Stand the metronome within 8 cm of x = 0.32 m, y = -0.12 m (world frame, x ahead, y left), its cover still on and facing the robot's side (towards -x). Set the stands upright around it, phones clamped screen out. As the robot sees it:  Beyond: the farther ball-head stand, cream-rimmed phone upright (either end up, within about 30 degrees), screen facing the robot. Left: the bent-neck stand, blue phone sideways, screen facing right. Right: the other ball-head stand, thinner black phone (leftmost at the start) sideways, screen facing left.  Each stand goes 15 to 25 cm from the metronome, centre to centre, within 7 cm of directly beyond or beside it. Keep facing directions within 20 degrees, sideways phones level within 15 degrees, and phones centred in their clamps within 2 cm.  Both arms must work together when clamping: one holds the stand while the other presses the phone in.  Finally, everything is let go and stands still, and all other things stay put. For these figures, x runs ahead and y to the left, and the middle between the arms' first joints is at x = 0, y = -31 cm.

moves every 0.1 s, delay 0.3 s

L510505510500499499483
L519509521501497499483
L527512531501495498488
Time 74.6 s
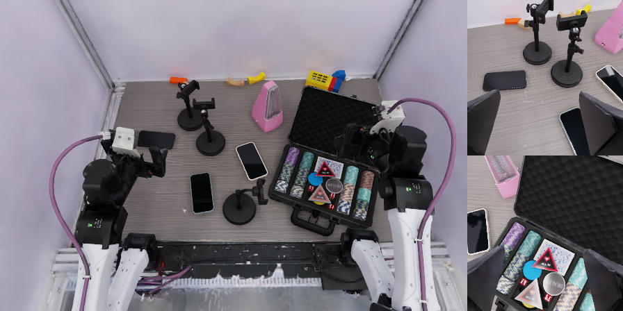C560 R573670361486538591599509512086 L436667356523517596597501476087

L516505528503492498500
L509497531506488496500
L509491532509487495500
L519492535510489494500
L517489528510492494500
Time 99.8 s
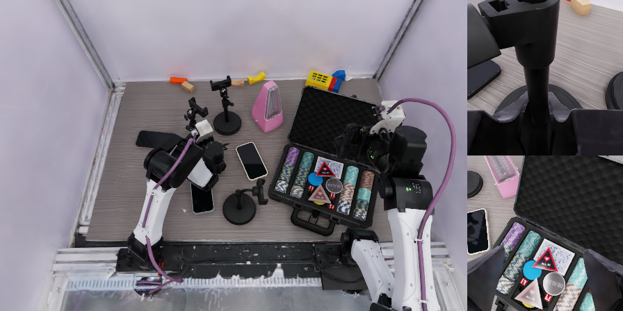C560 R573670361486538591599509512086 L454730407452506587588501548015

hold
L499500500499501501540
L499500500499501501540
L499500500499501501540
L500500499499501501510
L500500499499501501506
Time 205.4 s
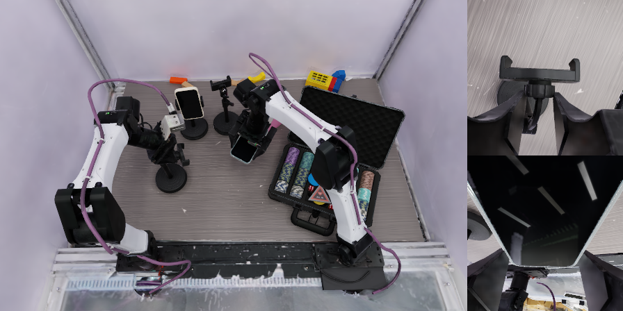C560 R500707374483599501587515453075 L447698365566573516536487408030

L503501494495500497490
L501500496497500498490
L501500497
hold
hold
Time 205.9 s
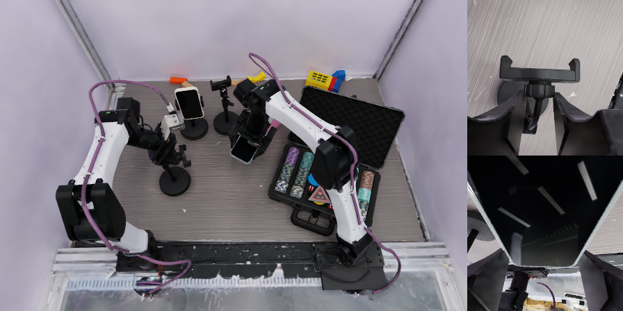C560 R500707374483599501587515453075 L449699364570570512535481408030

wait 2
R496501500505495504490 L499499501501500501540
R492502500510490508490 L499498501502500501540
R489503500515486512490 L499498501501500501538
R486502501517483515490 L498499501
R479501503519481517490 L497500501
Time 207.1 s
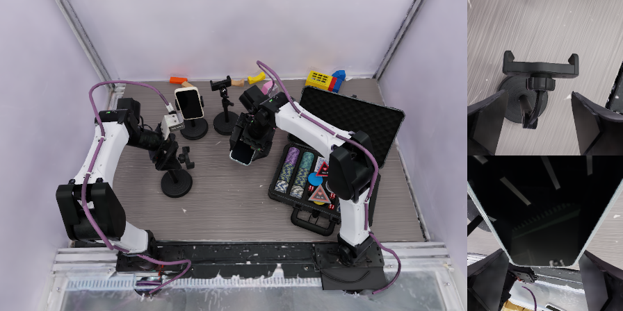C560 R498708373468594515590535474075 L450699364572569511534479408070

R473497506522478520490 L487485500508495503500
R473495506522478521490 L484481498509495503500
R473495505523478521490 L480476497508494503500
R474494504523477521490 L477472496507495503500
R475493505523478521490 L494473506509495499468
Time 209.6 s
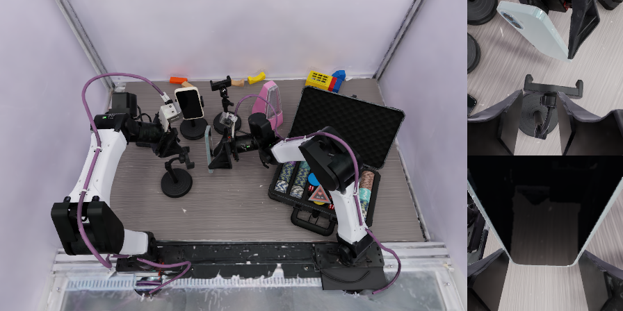C560 R472715371402515491499549587074 L453689370574561528541491409038

R490502496515488512490
R494504495512491509490
R496503496509493507490
R498503496507495505490
R498504497506496504490
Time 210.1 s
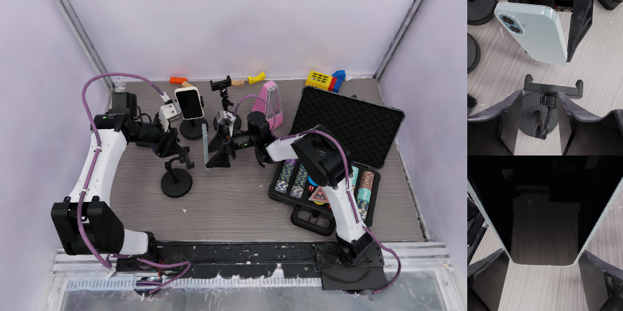C560 R469713371402504481483534592074 L453689370574561528541491409038

R498506498505497503490
R498507498505497503490
R498506499504498503490
R498505499503499502490
hold
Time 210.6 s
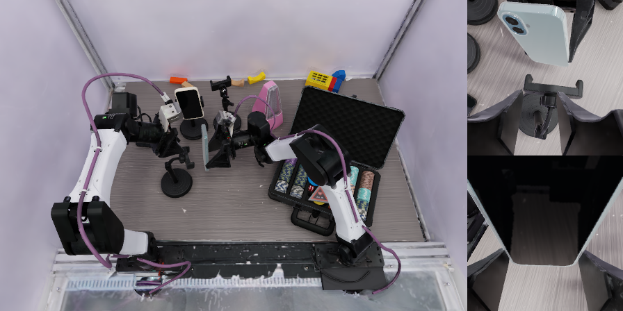C560 R469712371403502477479530593074 L453689370574561528541491409038

R499497500
R499497500
hold
hold
hold
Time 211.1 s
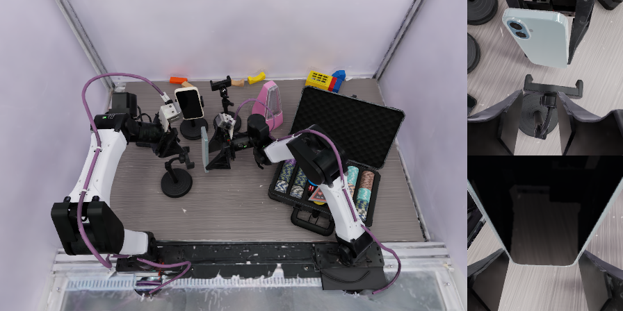C560 R468714370403500475476526594074 L453689370574561528541491409038

R496496498501500500490 L508502499499503500500
R492494496502500500490 L516503499498507499500
R488492494503500500490 L523505499497510499500
R487491494503501500490 L523506501496511498500
R490491497 L517503504498508499500
R495491501501503499490 L509500505500505499500
R498491504501503499490 L505499505501503499500
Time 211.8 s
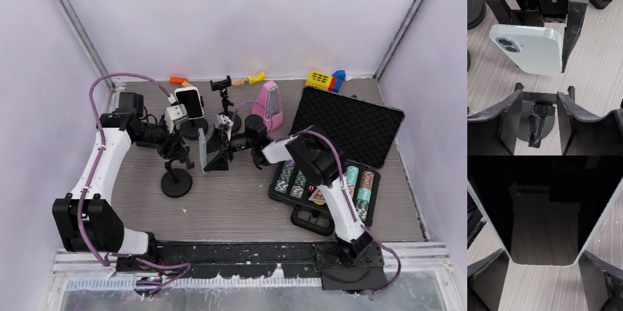C560 R465713368404500473474524594074 L459692368576562519534486407038

R500490505501503500490 L503497505502503499500
R500489505 L502500505501502499500
R500488504 L501503504500502499500
R500488504 L501503504
R500488504 L500506503499501500500
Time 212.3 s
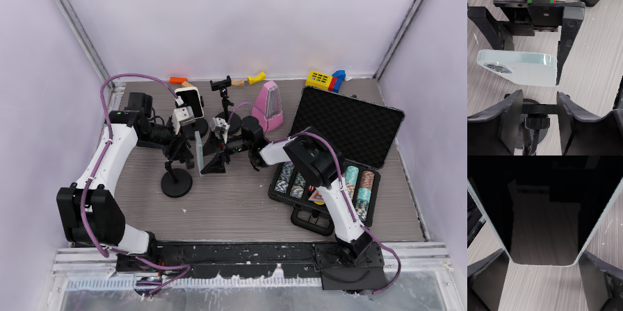C560 R464714367404502473474523594074 L460694367577562515532483407038

R501488503 L499508502498501500500
R501491502 L499509501
R501495501 L499508501
L500507501
R500504500 L500504502
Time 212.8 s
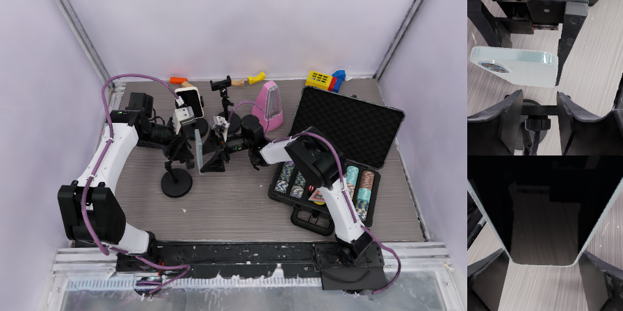C560 R464712368403501475476523594074 L461695367577562514531481407038

R500504500 L500504503
R500504500 L500504503
R500504500 L500504503
R500503500 L500503502
R500503500 L500502502
R500503500 L499501502
R500503500
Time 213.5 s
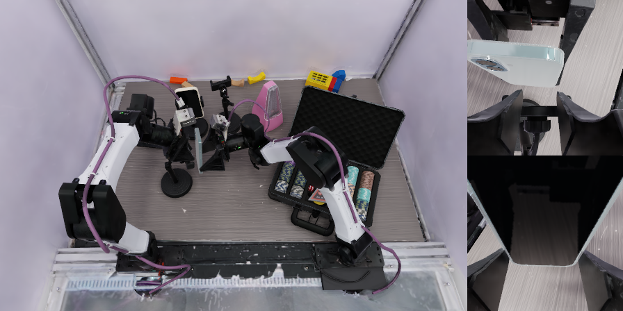C560 R464710368403501475476522595074 L461696367577562512531480407038

R500503500
R500503500
R500503499
R500503499
R498504497 L499500501499499500518
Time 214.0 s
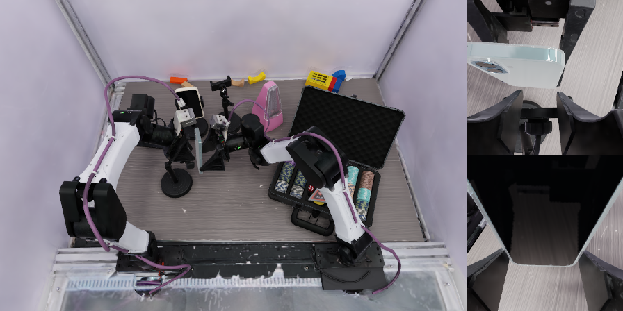C560 R464710368403501475476522595074 L461696367578562511529480406038

R496506495499499499490 L499500501499499500518
R494507494499498499490 L498500503499499501527
R493508492499498499490 L498500503499499501516
R493509492498498499490 L497500503499499501513
R495511493498498498490 L497500504499498501518
R497511496 L496500505498498501516
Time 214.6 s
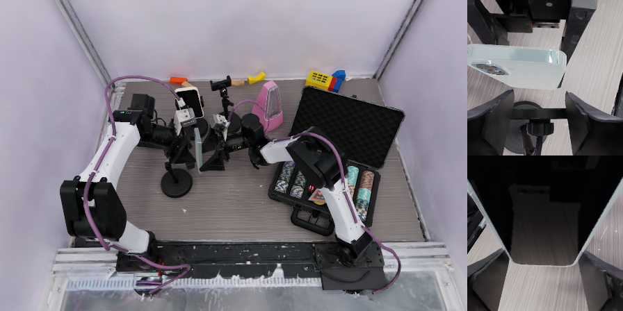C560 R463710367403501474475521595074 L461697368578561512529481406062

R498510498 L496500506498498501520
R499510498 L496500505498498501514
R499510498 L496500503498498501512
R499509498 L497499501498498501508
R499506498 L497499501498498501507
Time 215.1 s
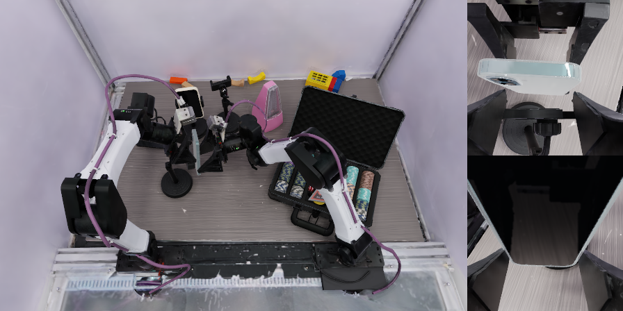C560 R462710366404501473474522594074 L461697370578561512530481406078

R499502498 L497499501498498501507
L497499501498498501507
L497499500498498501507
L497499500498499501507
L498499500499499501507
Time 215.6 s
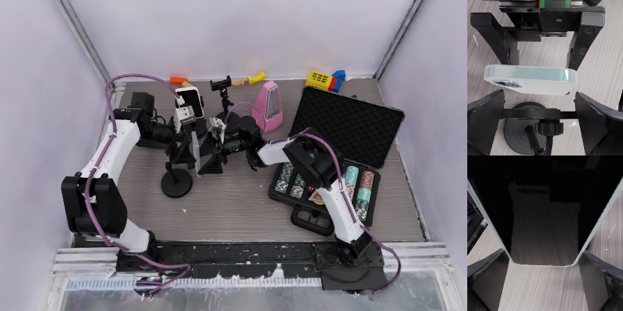C560 R462713366404502473474524594074 L461697370578561512530481407078

L498499500500499501507
L498499500500499501507
L498499500500499501507
L498499500500499501507
L498499499500499501507
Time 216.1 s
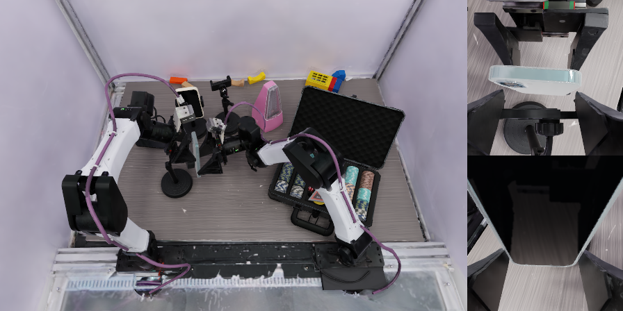C560 R462713366404502473474524594074 L460697370578561512530480407078

L499499499500500501507
L499499499500500501507
L499499499500500501507
L500499500500500500507
L500499500500500500507
L500499500500500499507
R497498499501499501490 L500499500500500499507
R494498498 L501499500500500499507
R491496498502498502490 L501499499501500499507
R488497497502498502490 L502499499501500499507
R488500496502498502490 L502499499501501499507
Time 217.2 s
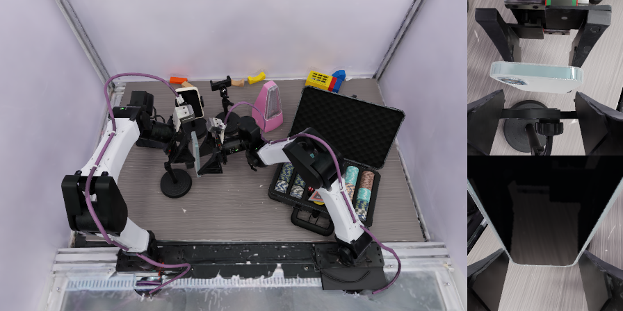C560 R461712366404502473474523594074 L460697371577563512531480407078

R489503497 L502499499500501499507
R492504497500498501490 L501500499500500499507
R492503497501498501490 L502500500501500499507
R492501498 L502500500501500499507
R492501498501498501490 L501500499500500499507
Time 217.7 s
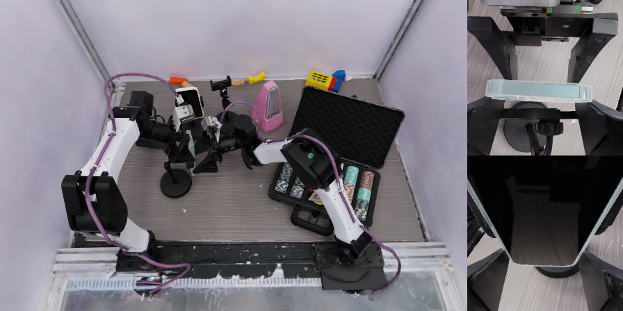C560 R458710365404500471471519594074 L460697371577563512531480407078

R494503498 L501500498500500499507
R495503497 L502500498500501499507
R496504497 L503500498500501499507
R496504497 L503501499500501499507
R496504497 L503501499500501499507
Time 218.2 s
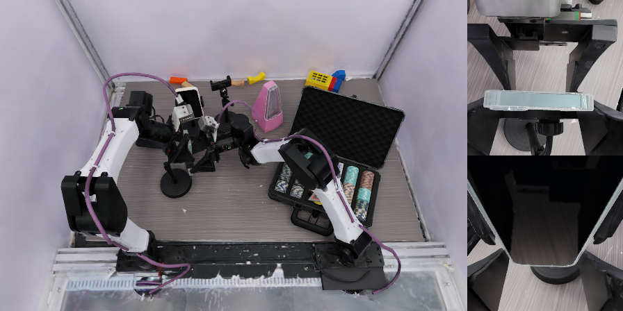C560 R456709365405499469469517594074 L459697371577563513532480408078

R496504497 L503501499500501499507
R496504498 L502500499499501500507
R497503498 L502500499499501500507
R497503498 L501500500499501499507
R497503498 L501500500499501499507
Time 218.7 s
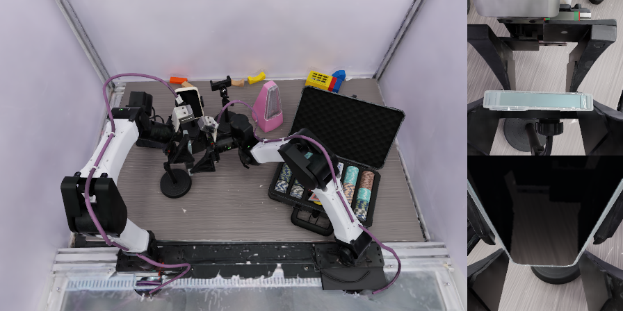C560 R456709365405499468469517593074 L459697370577563513532480408078

R498503498 L502500500499501499507
R498503498 L501500500499501499507
R498503499 L501500500499501499507
R499503499 L501500500500500499507
R500503499 L502499501500500499507
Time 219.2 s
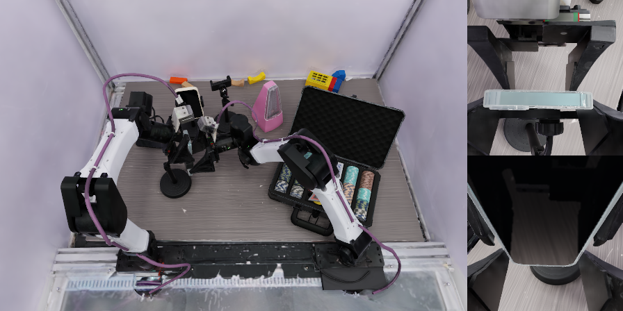C560 R455709365405498468468516593074 L459697370577563513532480407079

R500503500 L502499501500500499507
R500503500 L501499501500500499507
R500503500 L501500500499500499507
R500502500 L501499500499500499507
R500502500 L501500500499500499507
R500502500 L502499501500500499507
R500502500 L501499501500500499507
R500502499 L501500501500500499507
L501500500499500499507
L501499500501500496507
L501499500502499493507
R500502499 L501498500503498490507
R501502499 L502498499504498488507
R501502499 L502498499505498488507
R501501498 L501498499506498489507
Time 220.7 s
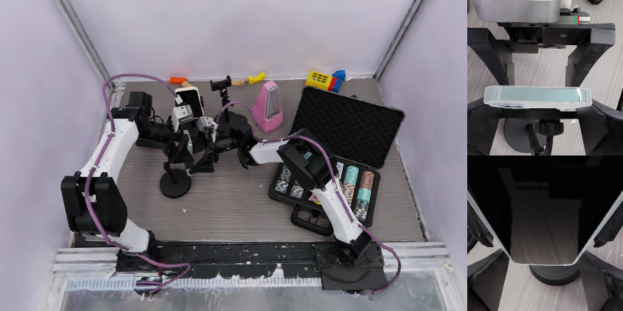C560 R455709365405499469469517594074 L459697370578561513532479408079

R501501498 L501498499506498489507
R501501498 L501498499506498489506
R501501498 L501498499506498489506
R501501498 L500498499506498490506
R501501498 L500498498506498490506
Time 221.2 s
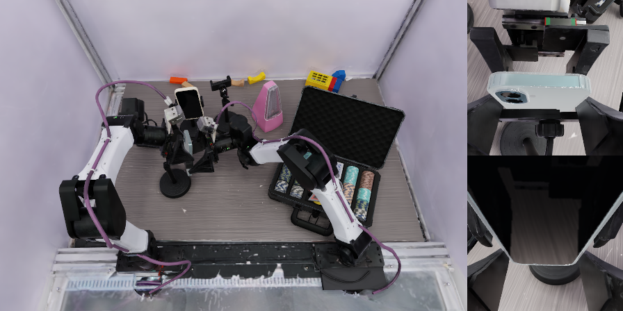C560 R455709365405499469469517594074 L459697371586548518532478408079

R501501498 L500498498506498490506
R502500499 L498501501508497492500
R502500499 L497501501508497492500
R502500499 L497501501508496493500
R504500502 L495499503509495494500
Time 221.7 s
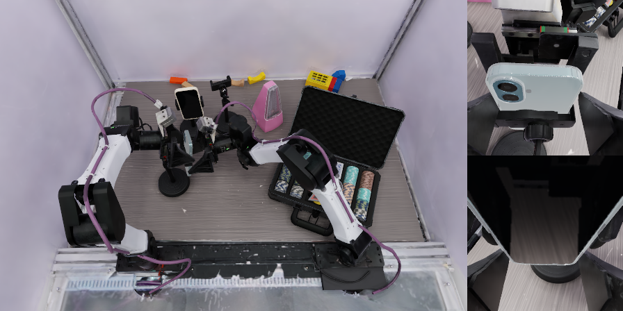C560 R454710365405499470470517594074 L459695370592533521530475408085

R506500505 L493499504508495497500
R505500505 L493499505507495500500
R505499505 L494497506507496503500
R504500504 L494494507508496504500
R504500503 L494495506509496505500
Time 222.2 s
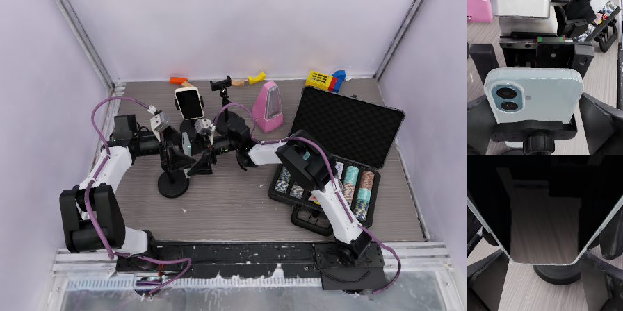C560 R453710364405499468469517593074 L461695369596519522527474407085

R504499503 L494496506509496505500
R503499503 L494496506509496505500
R503499503 L494496506509496506500
R502499503 L493497506508495506500
R501499502 L493497506508495506500
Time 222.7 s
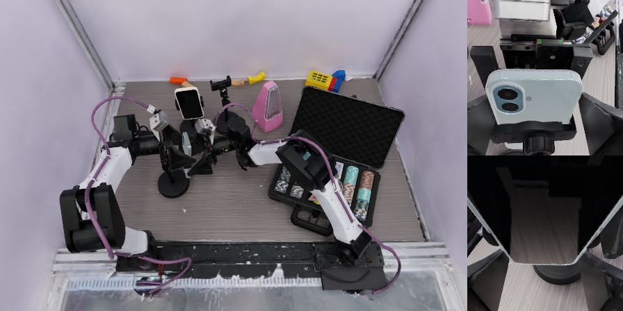C560 R454710364405499468468517593074 L461695369596517522526473407085

R500500502 L494498506507495505500
L494501506505496505500
L495506505502496504500
L496509504499497503500
L497508502
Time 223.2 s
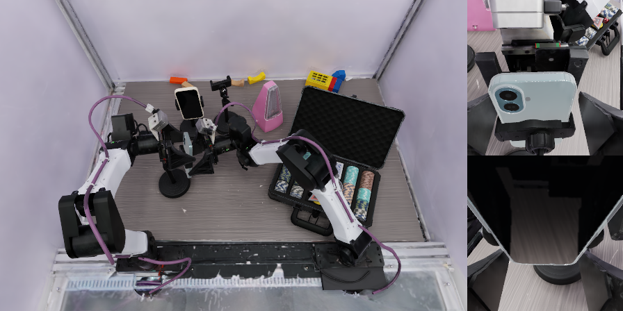C560 R454710364406499467467517593074 L461692370596517524527480406085

L499505501
L500504500
L501503499
L501502499
hold
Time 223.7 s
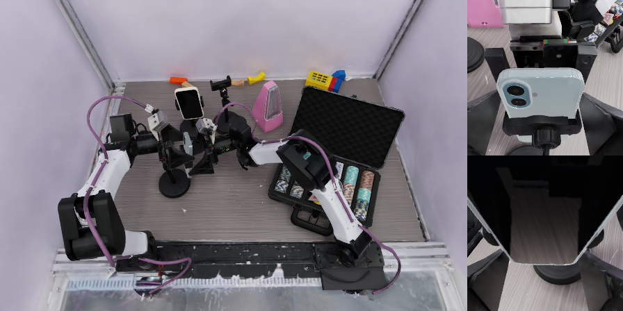C560 R454710364406499467467517593074 L459693371594520527531482407085

hold
L490498497501497500500
L479495494502493500500
L470491490504490500500
L468487487506490501500
L479486489506494501500
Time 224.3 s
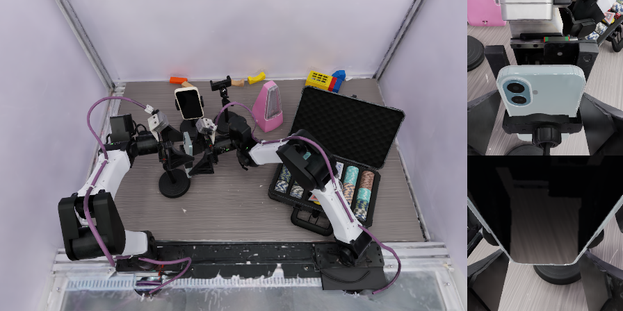C560 R454710364405499468468518593074 L457694371593521530534482408086

L492490490503498499500
L502493492
L504500490499502497484
L503506488498502497484
L503509487497501496489
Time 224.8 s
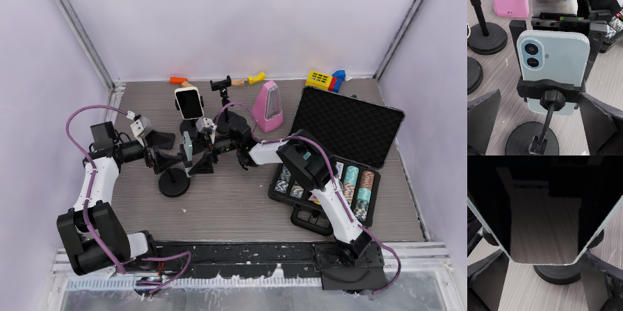C560 R454710364405499468469518593074 L448693369589522541544487411086

L503508489497501496500
L505505491497501496500
L506501494498502497500
L506500496499502497500
L507500496498502497500
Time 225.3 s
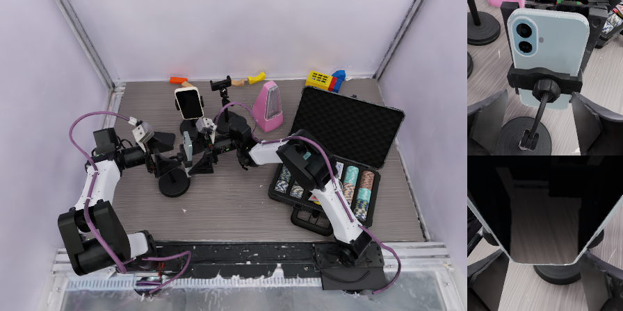C560 R454710364405499468469518593074 L448698366589523540545482412070

L508501496498502496500
L507499497498501497500
L506497498499501497500
L506494499500502498460
L505493498500502498460
